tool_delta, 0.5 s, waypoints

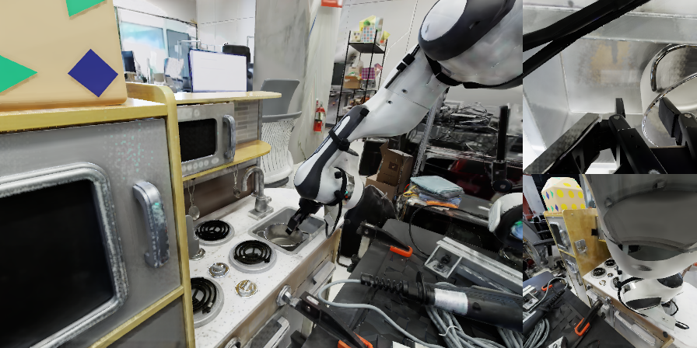R 129 490 758, -33 91 23, -57 0 -82, 37. Camera 473, 2 36 93, 100 -4 0

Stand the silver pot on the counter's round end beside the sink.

R500500500500500500464
